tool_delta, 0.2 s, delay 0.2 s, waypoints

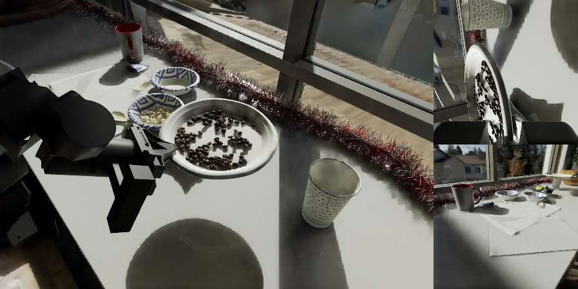R -72 348 370, 79 49 38, -42 87 -25, 5. Camera 476, 2 67 74, 100 -3 0

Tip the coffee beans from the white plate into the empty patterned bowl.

R452470534504492483495
